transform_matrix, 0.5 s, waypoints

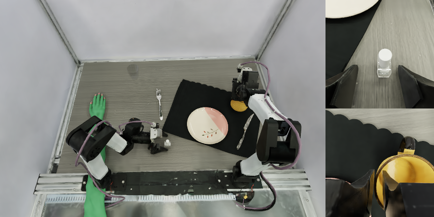R 399 -337 105, 69 -5 -73, -8 -100 -1, 10. L 182 20 26, 1 -96 -28, -100 0 -1, 65. Camera -160 14 945, 50 2 -86, -1 -100 -3
right matrix: 0.723 -0.081 0.686 0.399 -0.063 -0.997 -0.052 -0.337 0.688 -0.006 -0.726 0.105; gripper: 0.010
left matrix: -0.006 -1.000 0.006 0.182 -0.280 -0.005 -0.960 0.020 0.960 -0.007 -0.279 0.026; gripper: 0.065

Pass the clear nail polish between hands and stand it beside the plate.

right matrix: 0.680 -0.090 0.728 0.407 -0.063 -0.996 -0.064 -0.339 0.731 -0.002 -0.683 0.129; gripper: 0.000
left matrix: 0.006 -1.000 -0.010 0.173 -0.284 0.008 -0.959 0.022 0.959 0.008 -0.284 0.023; gripper: 0.064
